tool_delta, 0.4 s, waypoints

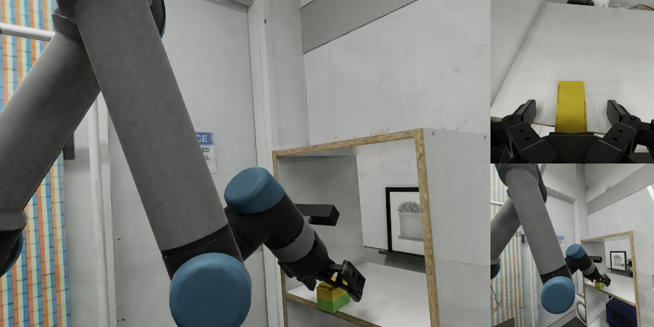R 149 223 587, 50 71 50, 71 0 -71, 85. Camera 252, 0 -4 100, 100 7 0

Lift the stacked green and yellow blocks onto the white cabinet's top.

R500500500500500500460
